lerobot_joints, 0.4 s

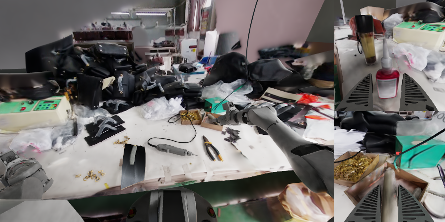R joints -49 -29 -17 -61 20 -38 21, 542 -310 35, 76 22 -61, 27 -96 0, 45. L joints 100 -3 -34 -124 -22 41 37, 142 679 68, 44 79 -43, 87 -49 0, 81. Base. Camera -239 23 581, 86 0 -51, -1 -100 -1
{"right_j1.pos": -49.2, "right_j2.pos": -28.8, "right_j3.pos": -16.5, "right_j4.pos": -61.3, "right_j5.pos": 20.2, "right_j6.pos": -38.1, "right_j7.pos": 21.1, "right_grip.pos": 38, "left_j1.pos": 99.6, "left_j2.pos": -3.2, "left_j3.pos": -34.4, "left_j4.pos": -124.2, "left_j5.pos": -22.3, "left_j6.pos": 41.2, "left_j7.pos": 37.0, "left_grip.pos": 68, "forward.pos": 0.0, "left.pos": 0.0, "turn_left.pos": 0.0}

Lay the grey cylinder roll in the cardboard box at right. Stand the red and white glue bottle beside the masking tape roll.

{"right_j1.pos": -49.1, "right_j2.pos": -29.5, "right_j3.pos": -16.0, "right_j4.pos": -65.4, "right_j5.pos": 20.4, "right_j6.pos": -41.2, "right_j7.pos": 21.2, "right_grip.pos": 38, "left_j1.pos": 101.3, "left_j2.pos": -4.9, "left_j3.pos": -33.1, "left_j4.pos": -127.4, "left_j5.pos": -22.0, "left_j6.pos": 41.3, "left_j7.pos": 38.1, "left_grip.pos": 69, "forward.pos": -0.2, "left.pos": 0.1, "turn_left.pos": 0.0}
